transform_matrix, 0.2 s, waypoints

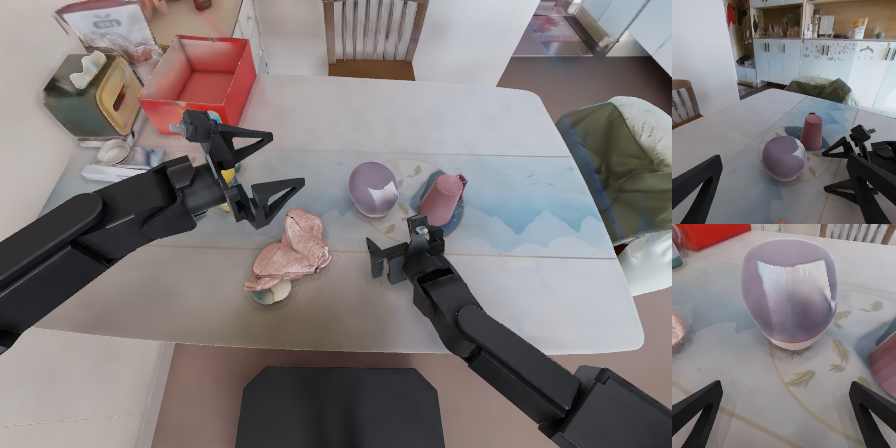R 502 -92 41, 85 33 -41, 35 -94 -1, 99. L 509 104 250, 53 -84 -9, -85 -53 1, 98. Base. Camera 218 24 573, 50 0 -86, 1 -100 1
right matrix: 0.382 0.352 0.854 0.502 0.136 -0.936 0.325 -0.092 0.914 -0.008 -0.405 0.041; gripper: 0.099
left matrix: 0.052 -0.848 0.528 0.509 -0.071 -0.531 -0.845 0.104 0.996 0.006 -0.088 0.250; gripper: 0.098
base: 0.000 0.000 0.000

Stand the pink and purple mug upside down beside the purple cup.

right matrix: 0.394 0.344 0.852 0.497 0.138 -0.939 0.315 -0.094 0.909 -0.006 -0.417 0.044; gripper: 0.100
left matrix: 0.052 -0.848 0.527 0.509 -0.072 -0.530 -0.845 0.104 0.996 0.006 -0.088 0.250; gripper: 0.100
